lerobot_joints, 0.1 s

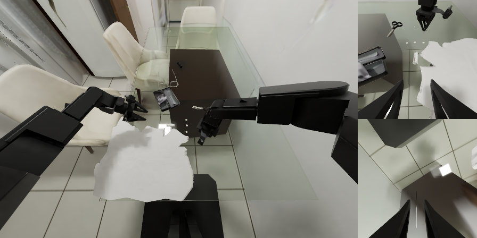R joints -60 23 104 -81 10 60 15, 472 -121 15, 1 0 -100, 50 87 0, 23. L joints 36 -38 -38 63 -2 -79 19, 527 203 122, -3 -84 -54, -100 4 0, 44. Torso joints 20. Base. Camera 220 25 609, 51 0 -86, 1 -100 0
{"right_j1.pos": -59.6, "right_j2.pos": 23.2, "right_j3.pos": 104.4, "right_j4.pos": -81.2, "right_j5.pos": 9.7, "right_j6.pos": 60.3, "right_j7.pos": 15.3, "right_grip.pos": 23, "left_j1.pos": 35.8, "left_j2.pos": -37.6, "left_j3.pos": -37.9, "left_j4.pos": 62.8, "left_j5.pos": -2.1, "left_j6.pos": -78.9, "left_j7.pos": 19.0, "left_grip.pos": 44, "t1.pos": 20.0, "forward.pos": 0.0, "left.pos": 0.0, "turn_left.pos": 0.0}

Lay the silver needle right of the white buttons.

{"right_j1.pos": -59.3, "right_j2.pos": 23.0, "right_j3.pos": 104.6, "right_j4.pos": -80.7, "right_j5.pos": 10.3, "right_j6.pos": 60.0, "right_j7.pos": 14.8, "right_grip.pos": 24, "left_j1.pos": 35.8, "left_j2.pos": -37.6, "left_j3.pos": -37.9, "left_j4.pos": 62.8, "left_j5.pos": -2.1, "left_j6.pos": -78.9, "left_j7.pos": 19.0, "left_grip.pos": 44, "t1.pos": 20.0, "forward.pos": 0.0, "left.pos": 0.0, "turn_left.pos": 0.0}
